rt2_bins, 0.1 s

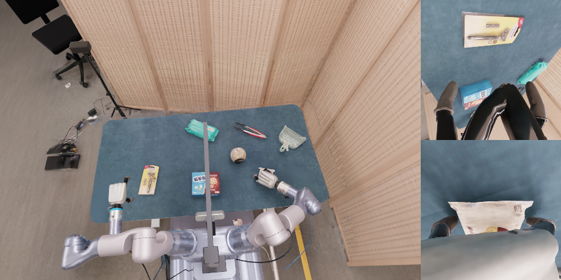R 360 -357 15, 39 -16 -91, 38 93 0, 97, tips -10 68 139, -19 153 143, -23 82 89, -39 73 79, -55 74 71. L 302 402 186, 43 -53 -74, 89 11 44, 96, tips 29 66 138, 42 150 141, 34 79 81, 48 76 68, 58 79 49. Camera -107 -15 1403, 48 -2 -88, -8 -100 -2

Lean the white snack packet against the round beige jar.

0 128 128 127 128 128 128 0 128 128 128 128 128 128 128 128 128 128 128 128 128 128 128 128 128 128 128 128 128 0 128 128 128 128 128 128 128 128 128 128 128 128 128 128 128
